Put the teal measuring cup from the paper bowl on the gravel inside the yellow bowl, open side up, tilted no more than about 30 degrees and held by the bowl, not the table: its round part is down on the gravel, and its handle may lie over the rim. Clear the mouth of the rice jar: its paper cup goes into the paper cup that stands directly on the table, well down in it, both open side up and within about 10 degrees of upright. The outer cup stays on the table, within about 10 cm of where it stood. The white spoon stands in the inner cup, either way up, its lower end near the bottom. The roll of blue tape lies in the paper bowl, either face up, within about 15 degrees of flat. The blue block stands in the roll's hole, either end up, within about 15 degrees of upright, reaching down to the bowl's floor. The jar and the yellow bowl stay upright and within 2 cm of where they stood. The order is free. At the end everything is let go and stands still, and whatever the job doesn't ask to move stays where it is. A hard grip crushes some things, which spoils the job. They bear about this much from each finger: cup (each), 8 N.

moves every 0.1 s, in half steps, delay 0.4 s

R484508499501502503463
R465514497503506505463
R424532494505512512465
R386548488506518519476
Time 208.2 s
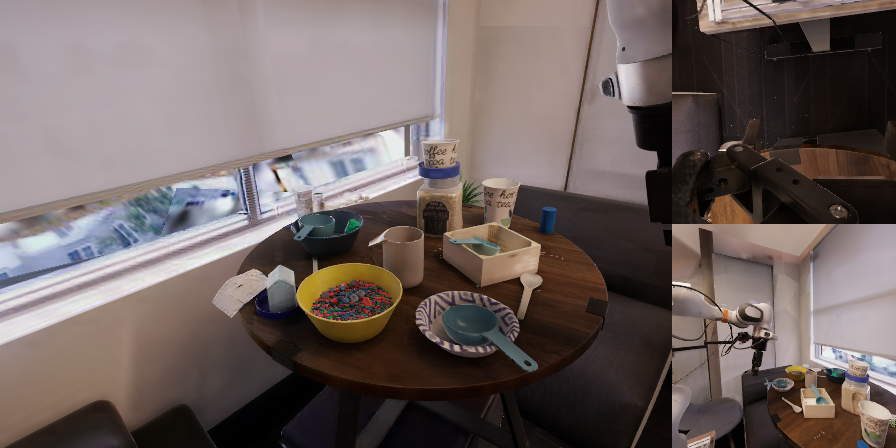C523 R607553351532595495425522438087e679488283

R354562484507524523486
R340568482507526523500
R334570482507528525500
R329572482507530525500
R335568482505530525500
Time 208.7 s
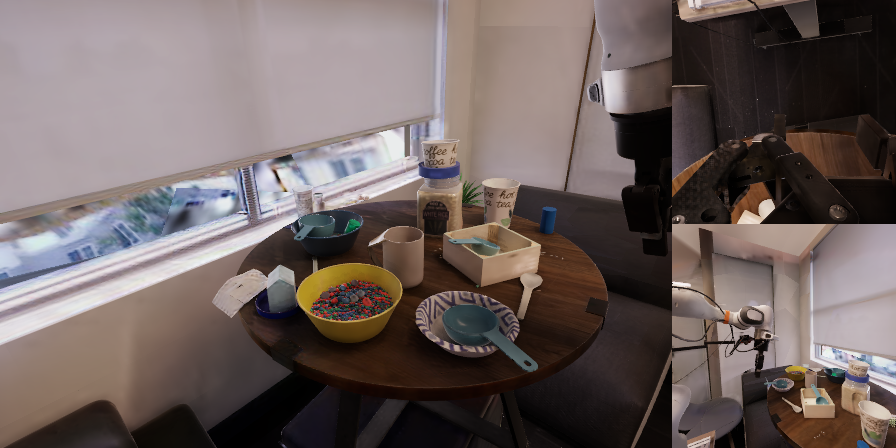C523 R597557351525597496420518442052e677487285

R341562484505528525500
R368546485502522520500
R394532489499518516500
R429514492498512512500
R454502493498508508500
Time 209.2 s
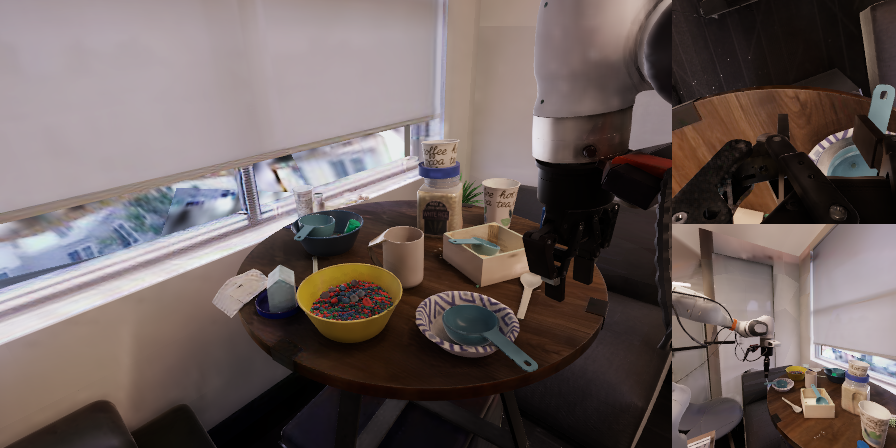C523 R566572348507600501410507458050e667484292

R470496495496506505500
R477492494497504503500
R479492493497504503500
R479494493
R483496494
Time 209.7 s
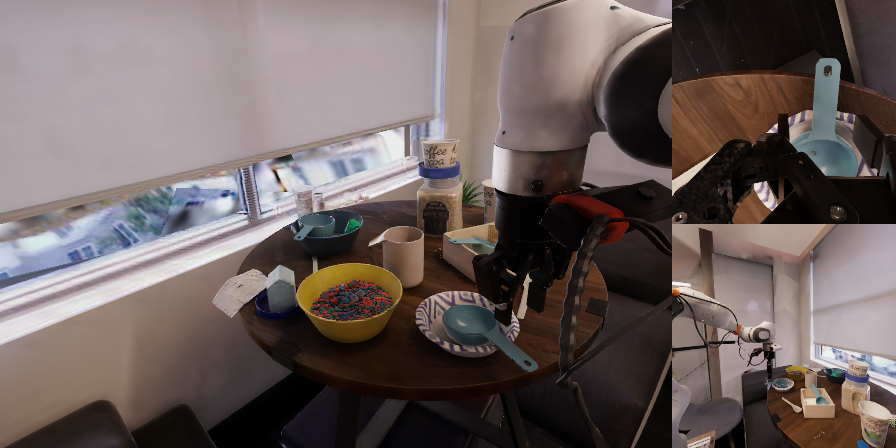C523 R555577348502600502407502463050e661484297

R489500496
R494500498
hold
hold
hold
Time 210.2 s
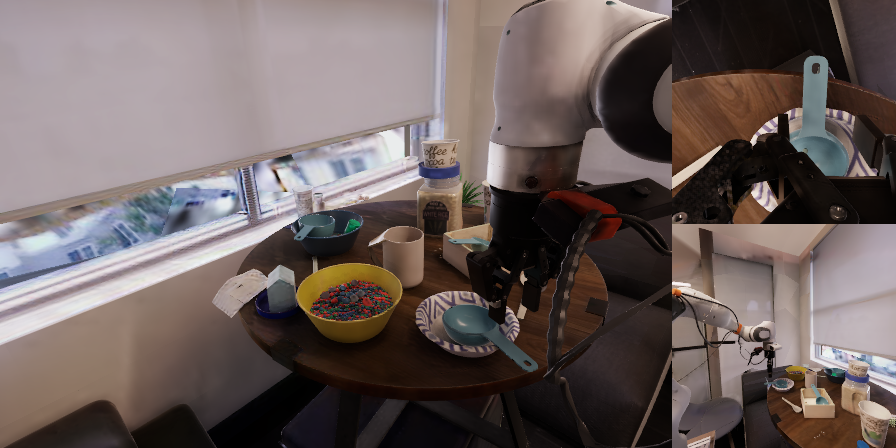C523 R553576347501600500406501465050e660484298

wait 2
R509516486
R516532471502496501500
R521558461
R527578454502494501500
R526580466
R523574480
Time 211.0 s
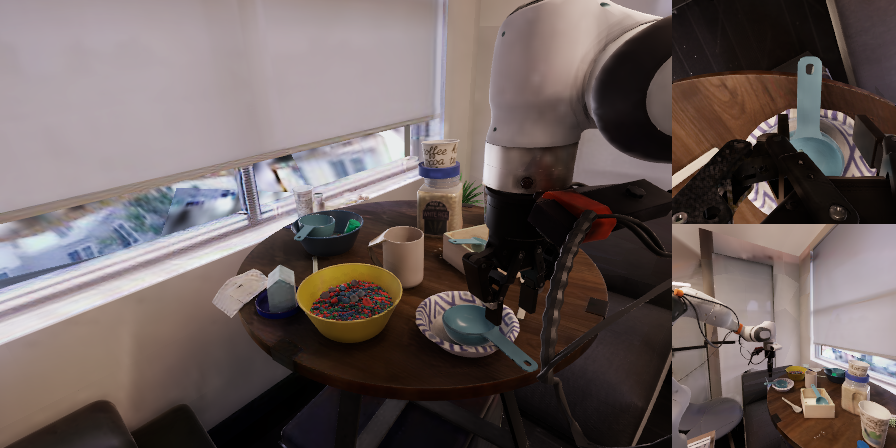C523 R552577345501600499406501465050e659484298

R520550492
R513530498
R509516499
R507508498
R507508498
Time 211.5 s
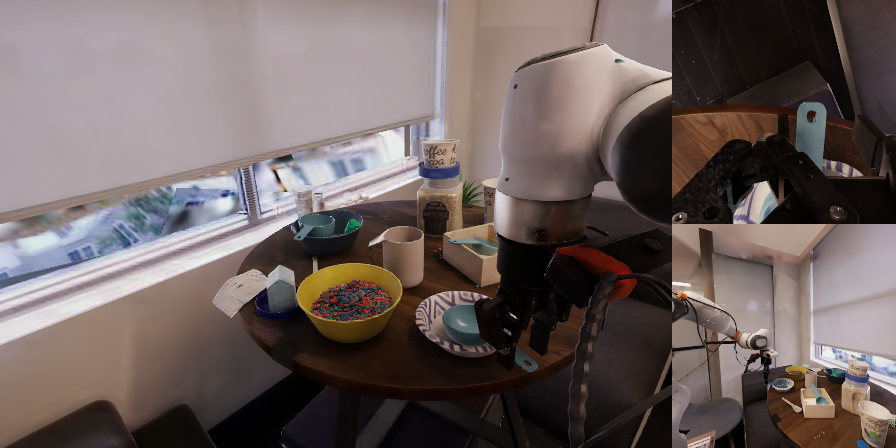C523 R554589340501600499407501462050e659484298

R507508498
R507506498
R506502500
R504498499
R504496501
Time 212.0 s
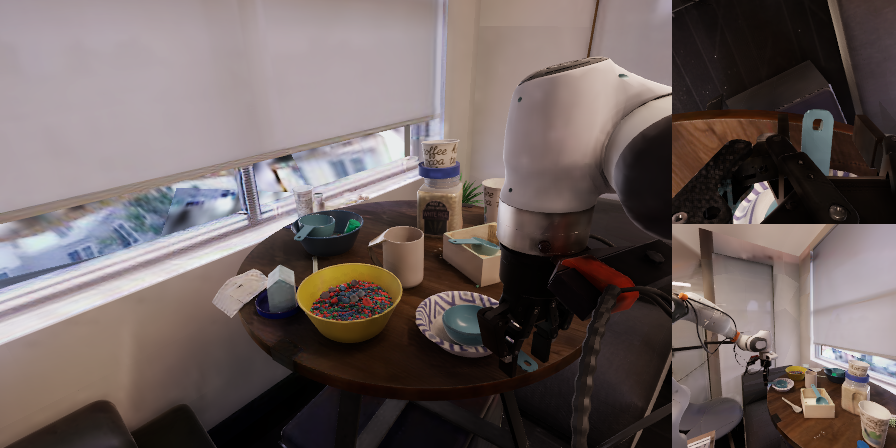C523 R555591340501600500407501462050e659484298

R504496501
hold
hold
hold
hold
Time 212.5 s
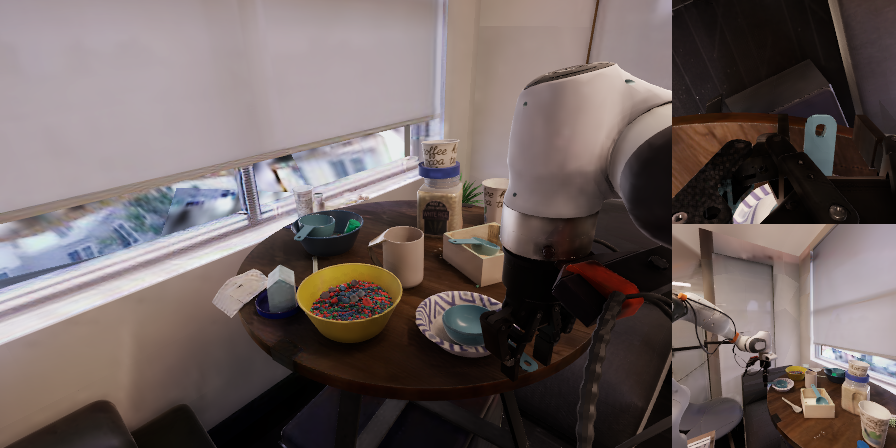C523 R555591339501600500407501462050e660484297

hold
hold
hold
hold
R498502499500500500460
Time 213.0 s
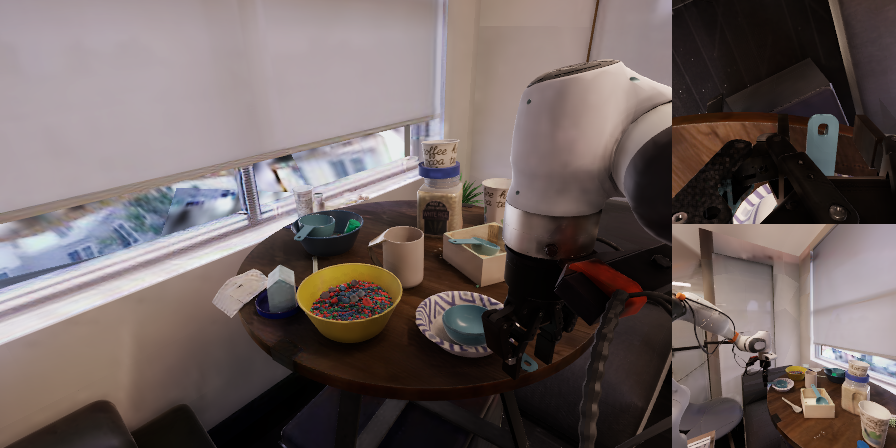C523 R556591339500600501407501462050e660484297

R498502499500500500460
R498502499500500500460
R498502499500500500463
R498502499500500500473
R498502499500500500479
R498502499500500500479
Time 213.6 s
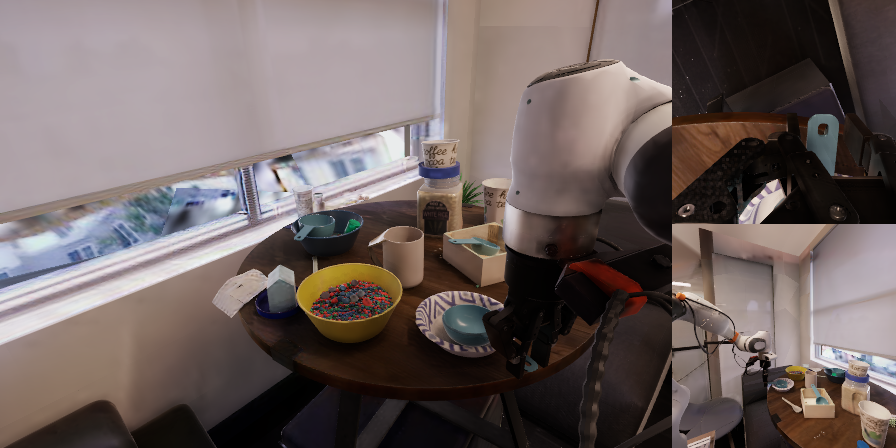C523 R556591339500600500407501462028e660484297

R498500499500500500479
R498500499
R498500499
R497500501
R497500501
R497480501
R497458501
R484416505
R474380508
R472376510
R474388510
R487428508
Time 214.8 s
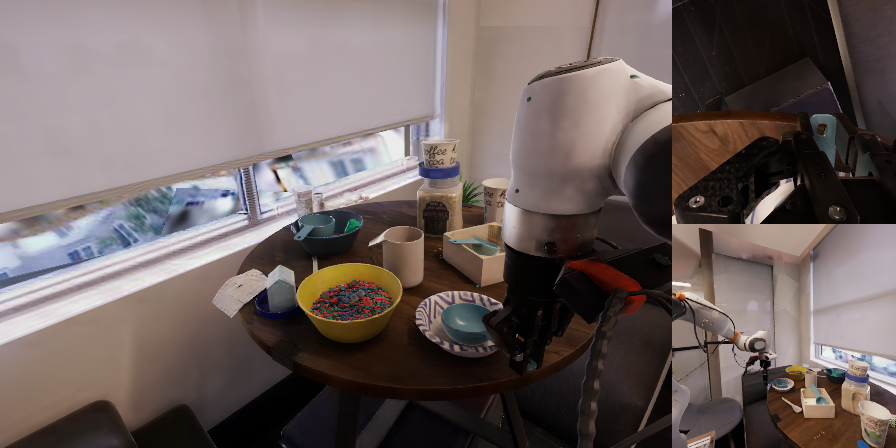C523 R554588340499600501407500462022e660484297

R499458508498500493490
R506480508498500493490
R508488509498500493490
R508490509500500494490
R508488507500500494490
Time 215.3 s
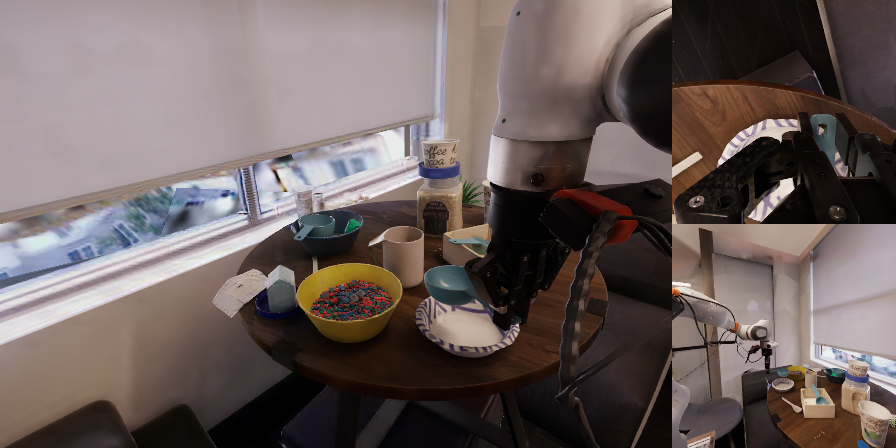C523 R549572340497600501408498462022e661484297

R506488508500500494490
R506490508
R504496508
R503500505
hold
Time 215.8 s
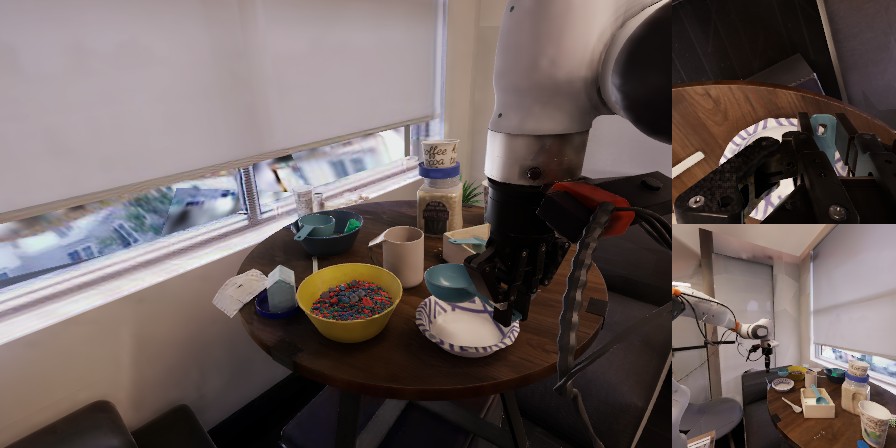C523 R549571340499600499407499462022e660484297

hold
hold
hold
hold
R485500508502494501490
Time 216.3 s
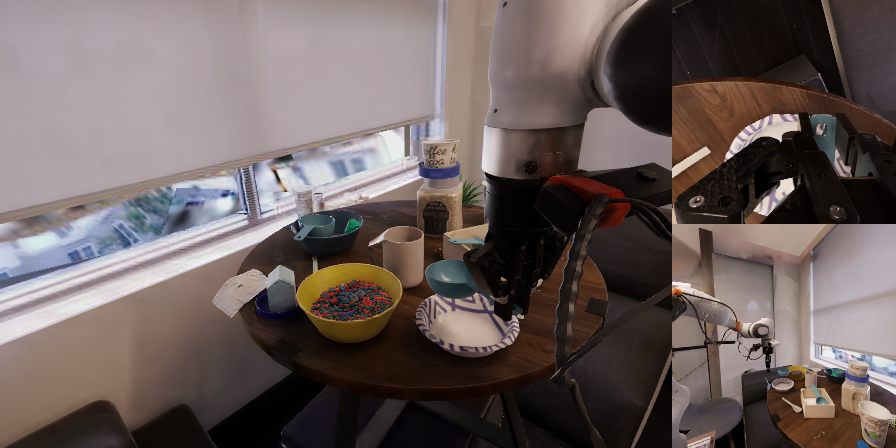C523 R550570341501600500407500462021e659484298

R471498518502488501490
R435498540500474500490
R401500558497458501490
R372502576496446501490
R353504589496440501490
R367518581494446498490
R384530567494454498490
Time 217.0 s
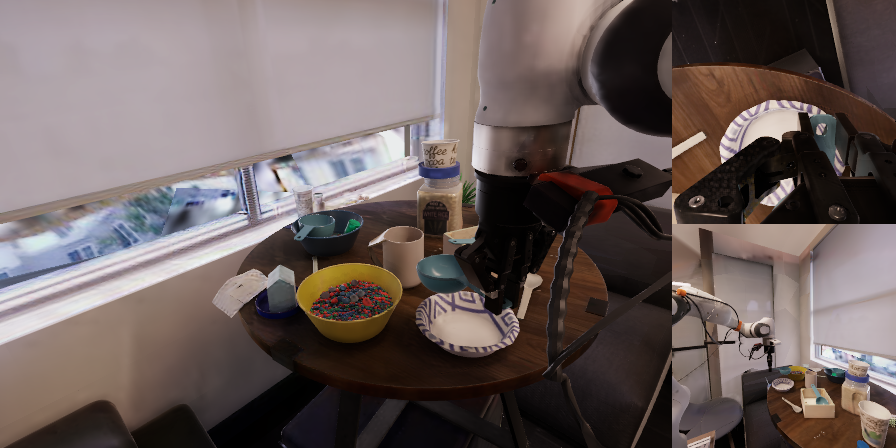C523 R544569346500600503411502454021e654485303

R417546542494468498490
R443554519494478498490
R466554502496484501490
R477550493499488502490
R482530492501490504531
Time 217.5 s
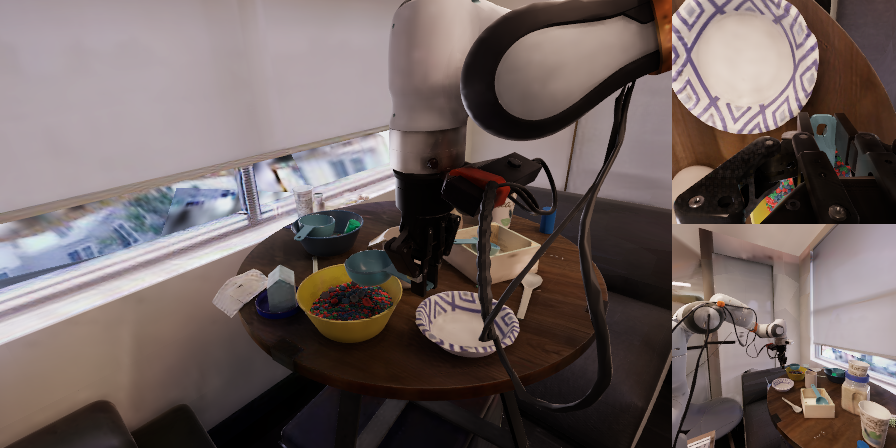C523 R524573361500600502427502432021e638489319

R483516493503492505531
R485506493502492507531
R487502494502492507522
R487502494502492507513
R490502492503492505500
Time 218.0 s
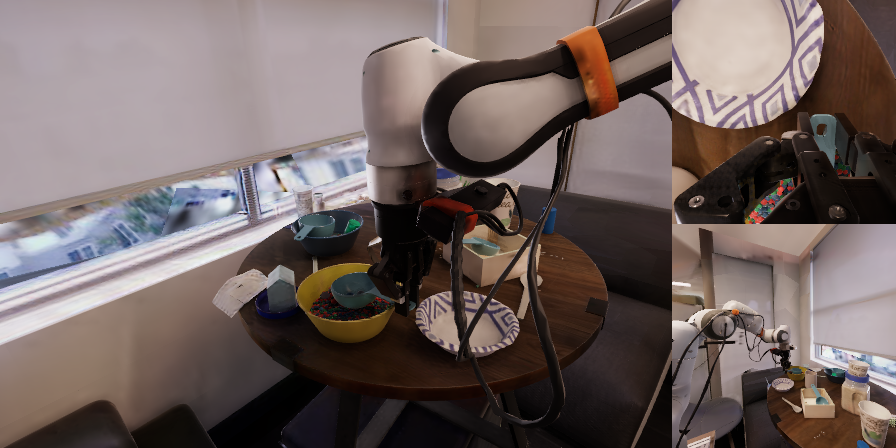C523 R521582362503600500430502429030e632493325

R494504492501494504500
R498504493
R503504497
R504500499
R504498499
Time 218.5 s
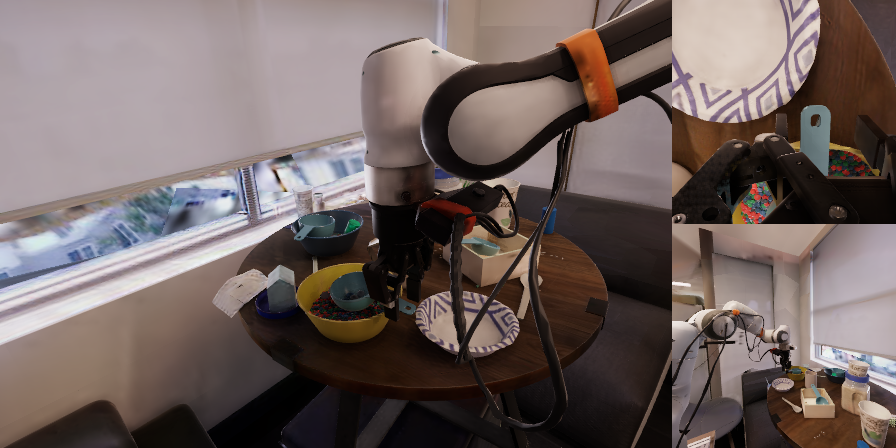C523 R520582361501600500431501427052e632493325

R504496499
R504496499
R504496501
R504498501
hold
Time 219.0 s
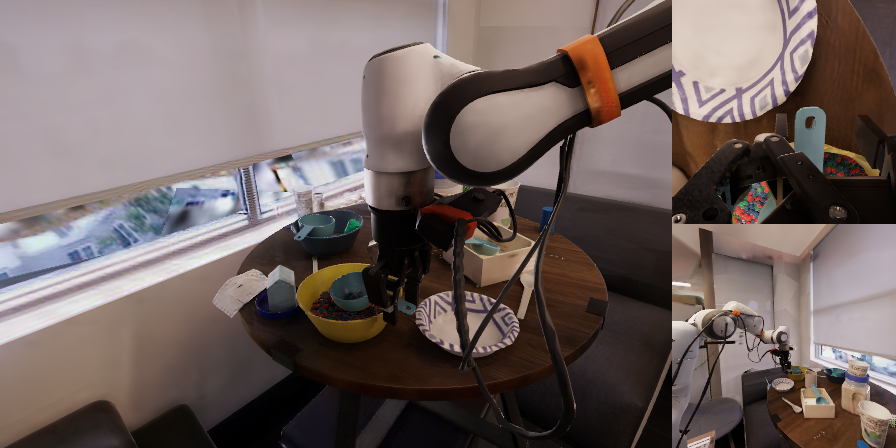C523 R519582361500600501432501426052e632493325

hold
hold
hold
hold
hold
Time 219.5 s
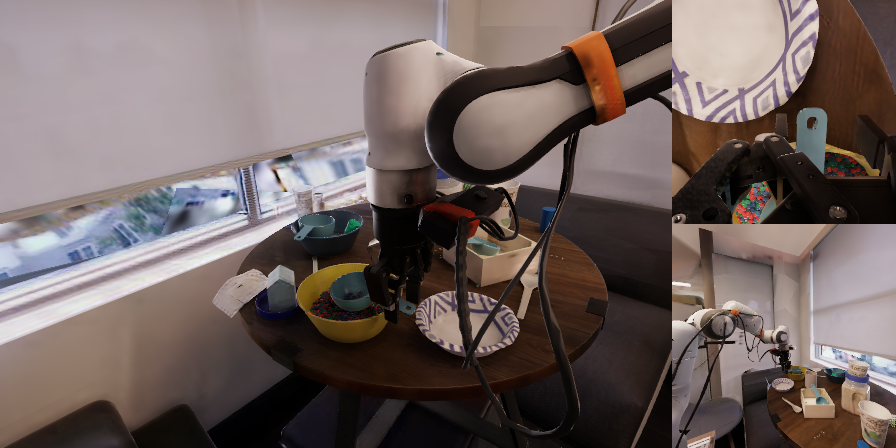C523 R520582361500600501432501426052e633492324

R499480497503502503500
R498460499506504506500
R512430527515506513535
R529408552523510520535
R558414594528514524533
R580430623532514525523
R595448640532512523514
R598460645532512523500
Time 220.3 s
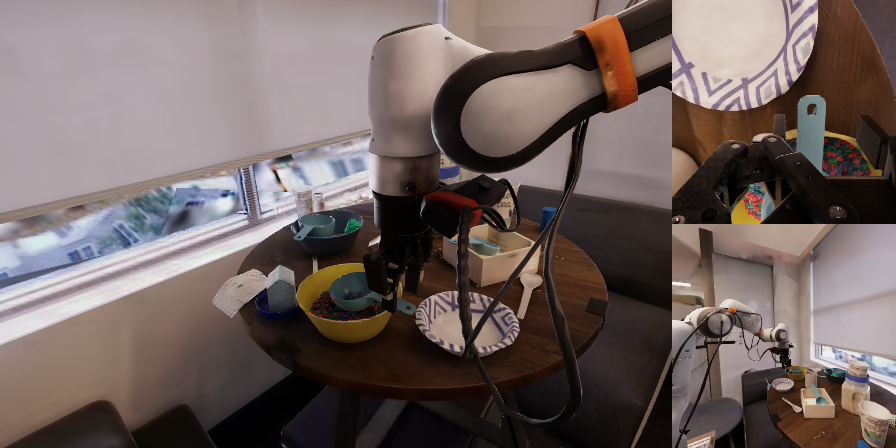C523 R520574364494600506431500428065e637490321

R597466643532512523500
R593466642532510523500
R590464638532510523500
R587462640535510522500
R585460639535510522500
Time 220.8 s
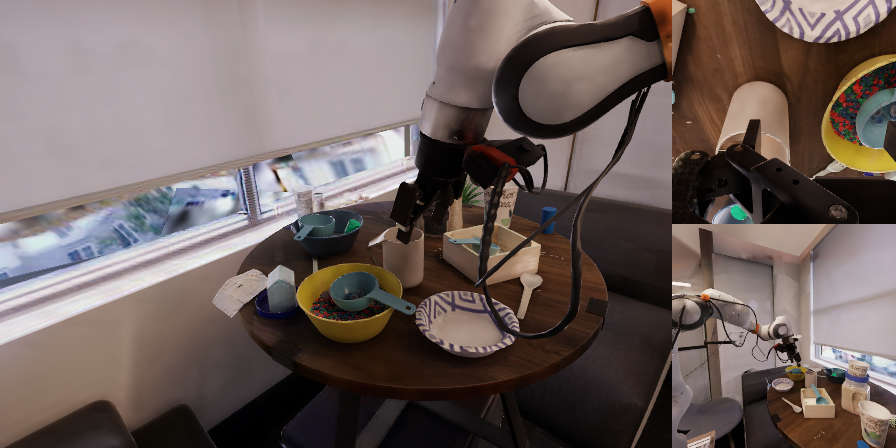C523 R534562392478594526424500435088e649485313

R583462639533508521500
R581462640533508521500
R578462641531508521500
R572464635529508520500
R562468632527506519500
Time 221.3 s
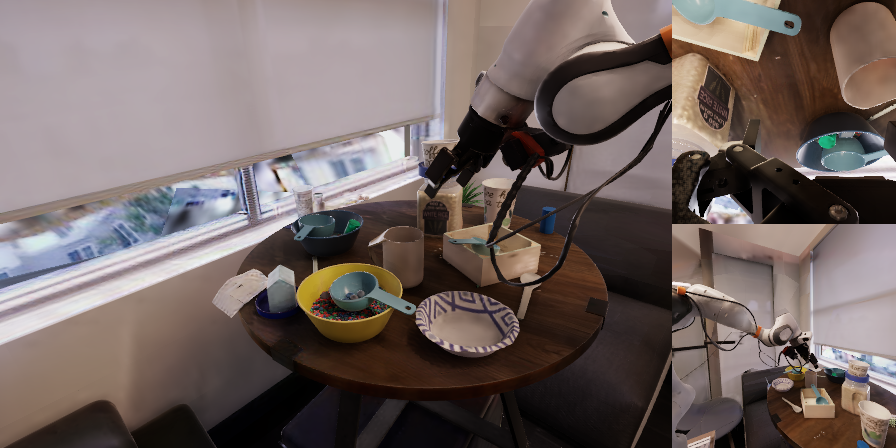C523 R550555418467583544419499442088e656484310

R541478606522504516500
R523490585517502512500
R498500550509500505500
R483504526
R477502513
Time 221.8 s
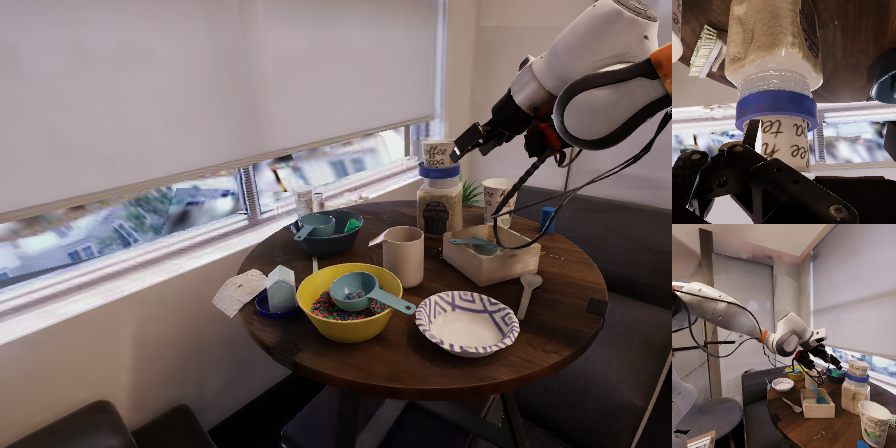C523 R568546444459566563415497448088e658484313

R475500511
R475500511
R475500511
R479502508
R485502506
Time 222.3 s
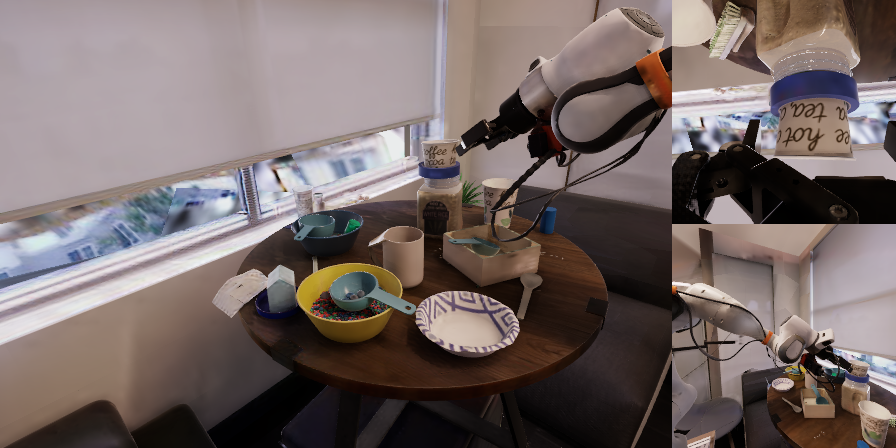C523 R572545451458562567414497449088e658484316

R492502504
hold
hold
R503498497
R503498497
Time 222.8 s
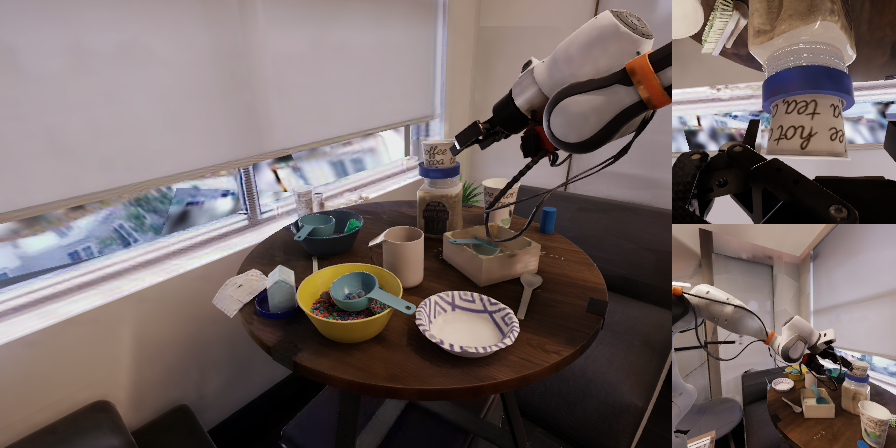C523 R569545453457562566415497448088e656485318

R504498495
R504498495
R506500496
R505500497
R505500497
R496508513
R486518531
R471528556
R458538579
R453536586
R453532586
R455522580
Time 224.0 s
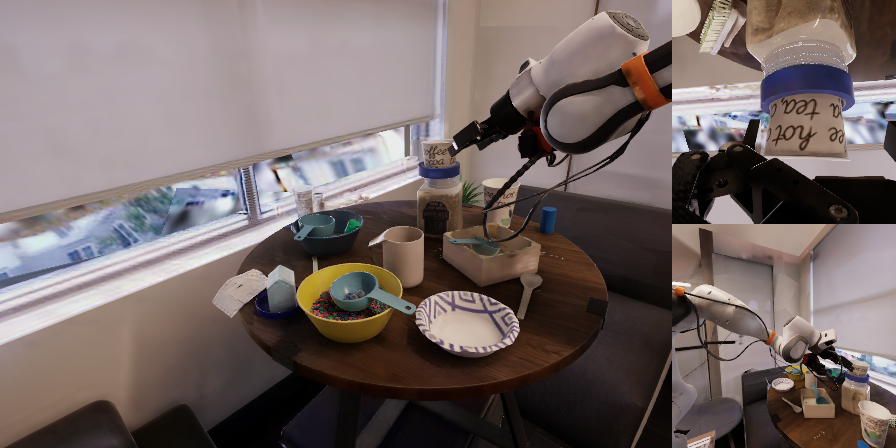C523 R568546454457562566415497448088e655485320

R459514573
R471508556
R481506538
R489504526
R494502517
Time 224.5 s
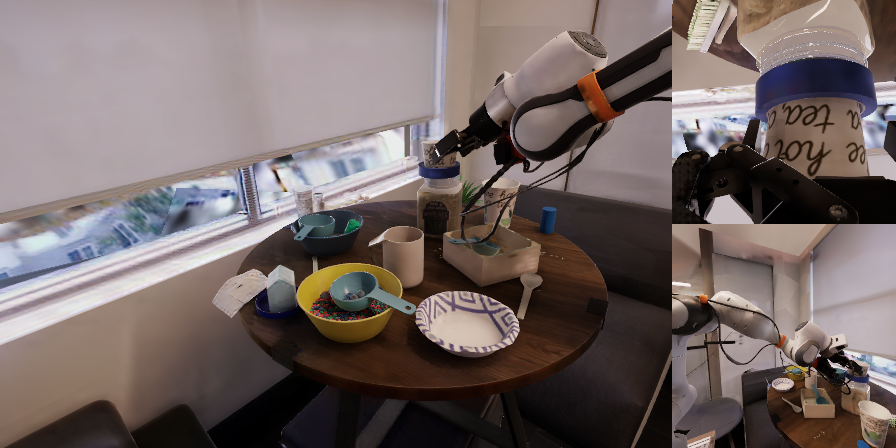C523 R562551464457562566415496448088e649489330

R498502514
R498504512
R499506510
R501506509
R500504506
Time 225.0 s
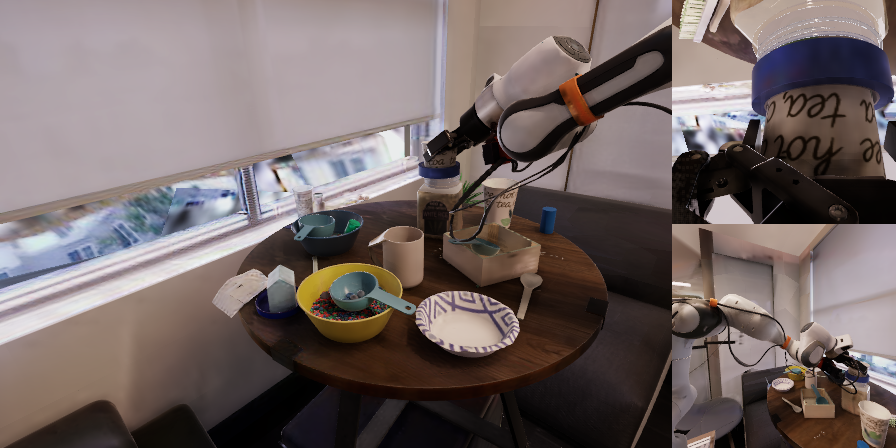C523 R559551469457561566415497448088e647491335

hold
hold
hold
hold
R501500496
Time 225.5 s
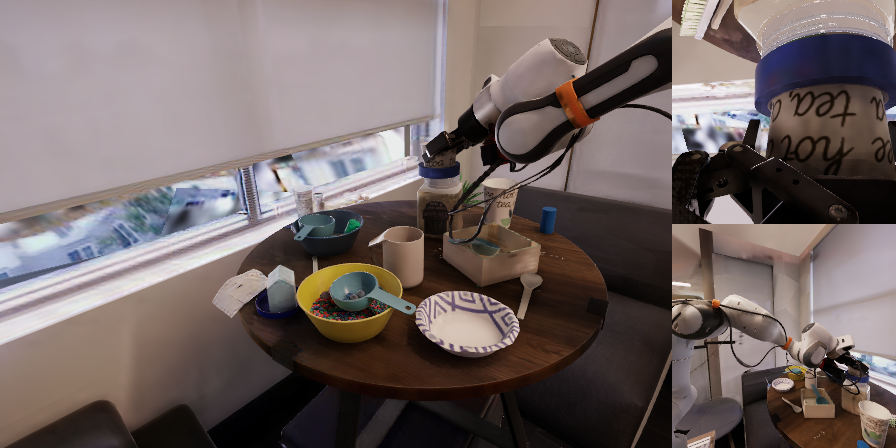C523 R559552470457561567415498448088e646492336

R501500496
hold
hold
hold
hold
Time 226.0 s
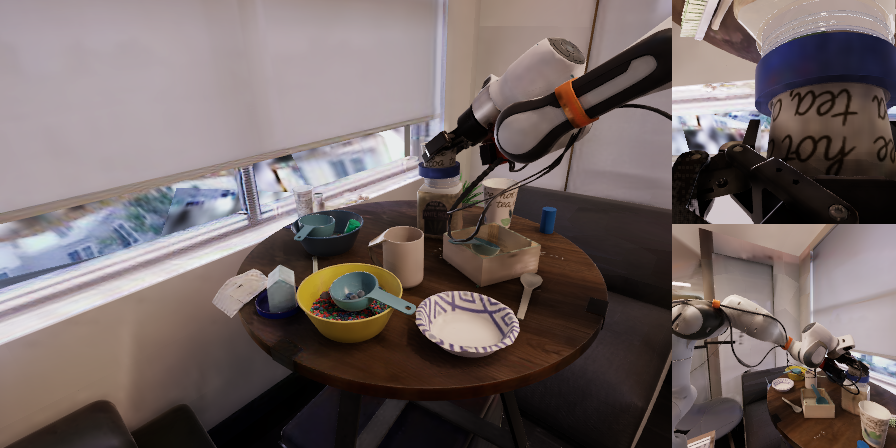C523 R559552471458562566415497448088e646492336

R501500496500500500495
R501500496500500500495
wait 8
R501490498
R500478500
R499456504
R498438506
R496410511
R494390513
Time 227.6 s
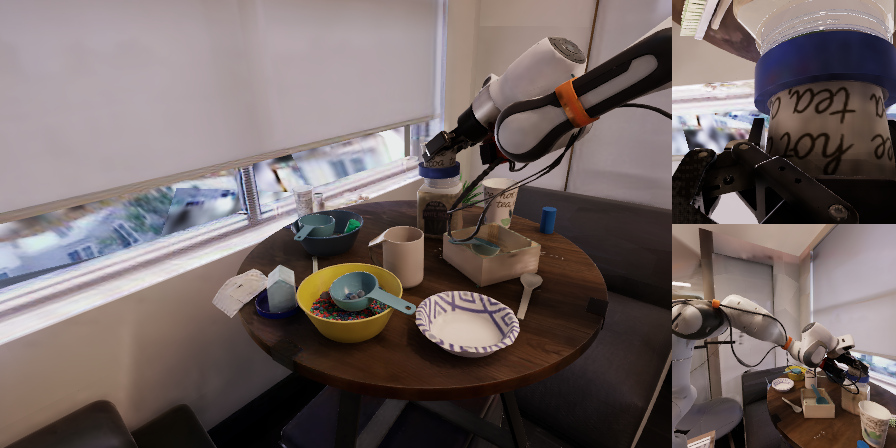C523 R559551470458561567415497448082e646492335

R493398515
R491414514
R489450513
R487476513
R487494515
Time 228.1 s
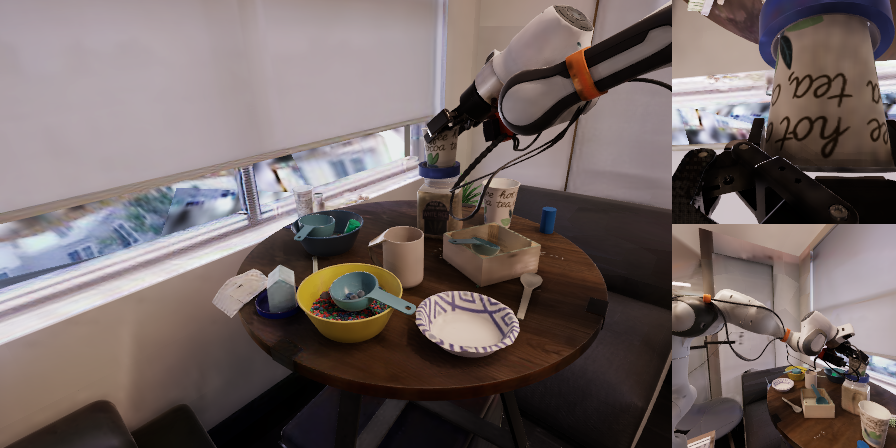C523 R560536470459562567414498449082e648490332

R486500512
R486498512
R486498512
R486498512
R487500513
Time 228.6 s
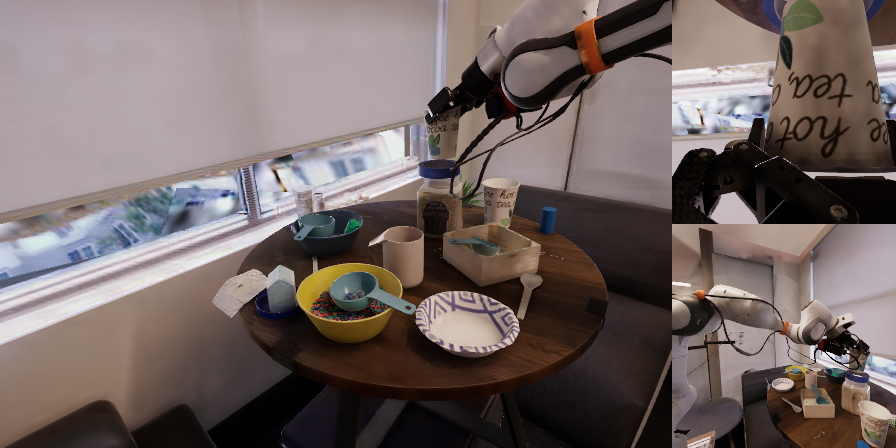C523 R560530470459562567414498449082e649489331

R491500510
R498500508
hold
hold
R503498497
R501500496
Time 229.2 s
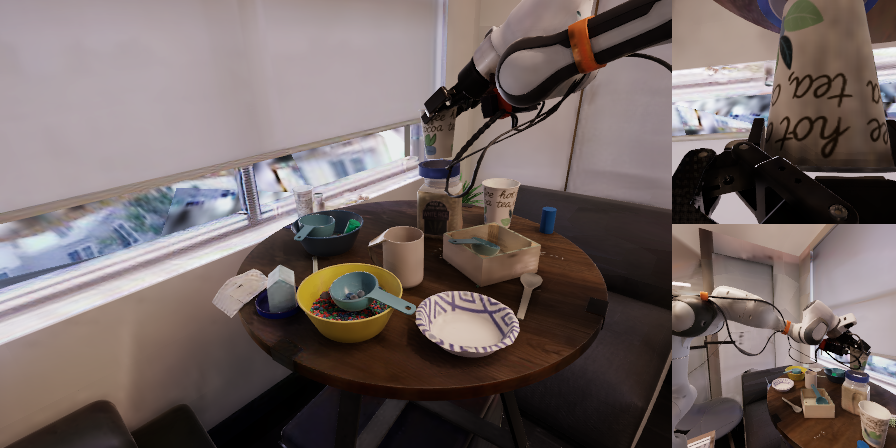C523 R558530472458562566414497448082e648490332

R501500496
R501500496
R501500496
R501500496
R501500496
R503500497
R522502497500502500500
R543502497501504498500
R589504497501510498500
R626506493503514497500
R650520490505516497500
R659532484507516498500
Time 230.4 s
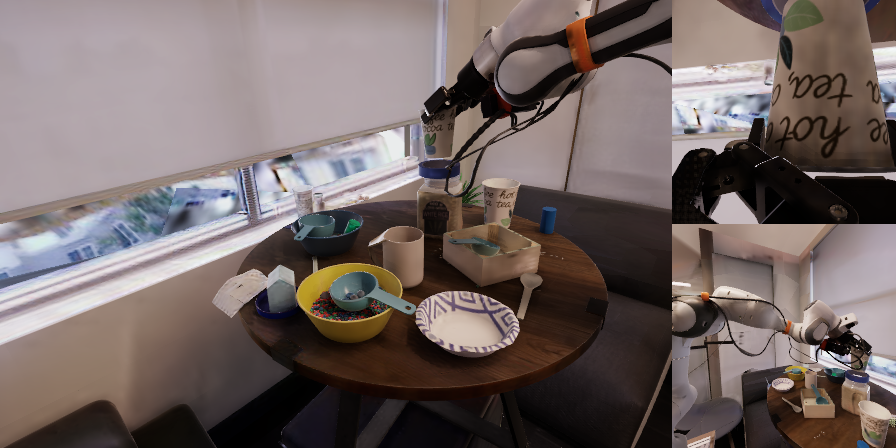C523 R559529473458561567414497449082e649490332

R647560482510516501500
R633584480514514502500
R601584480513512504500
R576576480513508504500
R546544481510504503500
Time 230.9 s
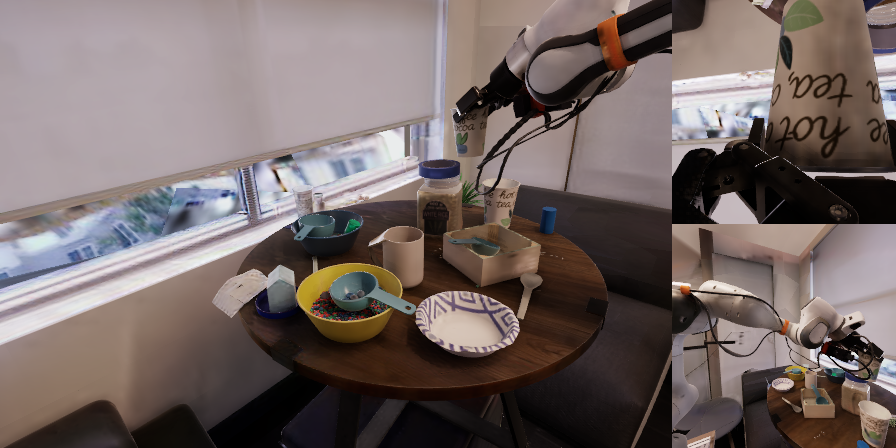C523 R584533475466562571410500457082e654487327

R525518483508502502500
R513500487506502502500
R508492488506502502500
R508492490506502502500
R508496490
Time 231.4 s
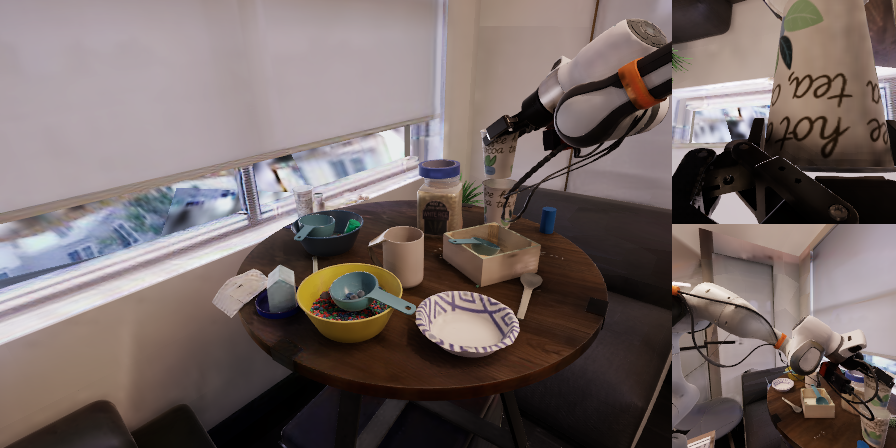C523 R597546474470558575407501462082e657486325

R507498492
R504500495
hold
hold
hold
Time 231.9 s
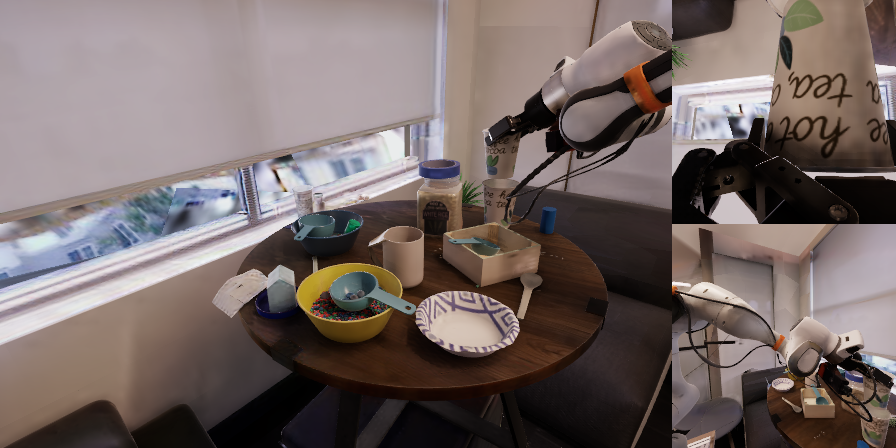C523 R598545473470557577407501463082e657486324

hold
hold
R497514501
R498528499501498498500
R500556500
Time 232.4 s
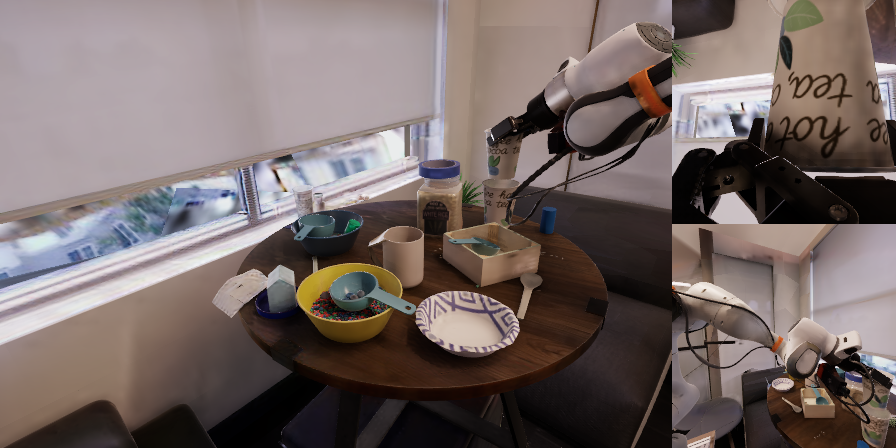C523 R598545472470556577407501463082e658486324

R500578500
R499592504
R498598506
R496584507
R495568509
R497554510
R499546510
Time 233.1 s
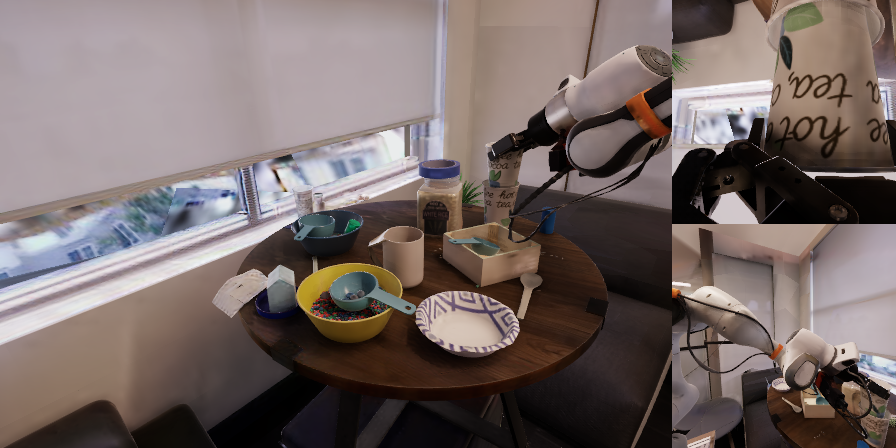C523 R599557471470556577407501462082e657487327

R501530511502502501505
R501520511500502500505
R499510510
R499506510
R499506510
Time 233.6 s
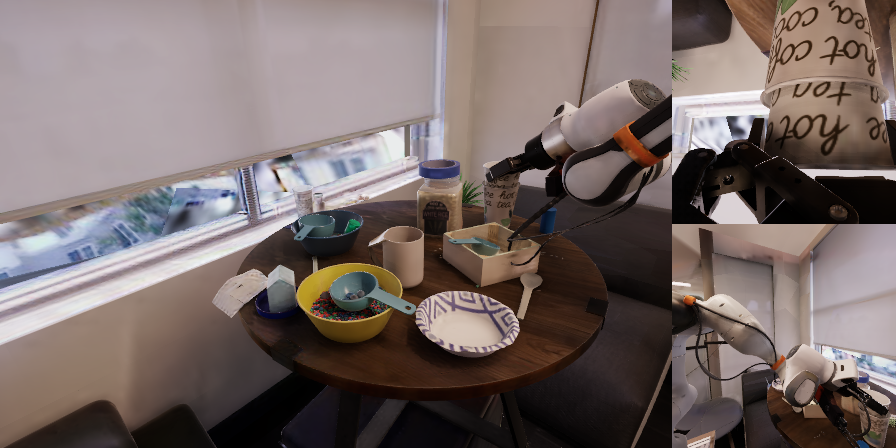C523 R598568470469556577408502462084e654488331

R501506511
R501506511
R499504510
R499502510
R498498508
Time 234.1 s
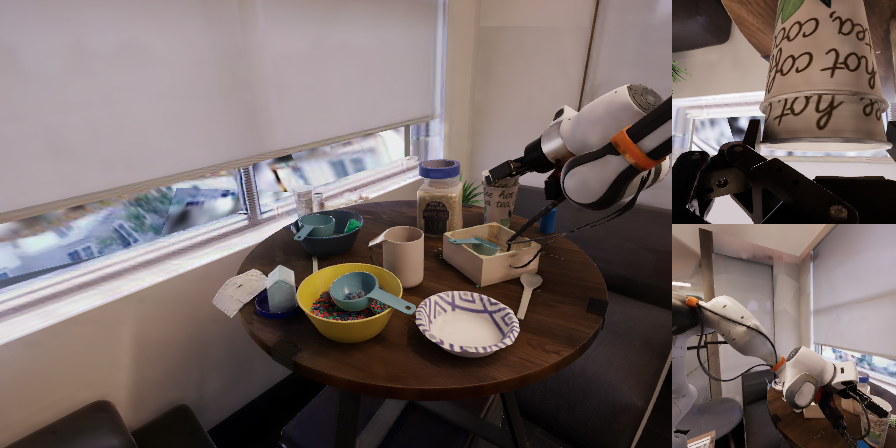C523 R598568470469556577407501463088e653489332

R498498506
R499498504
hold
hold
hold
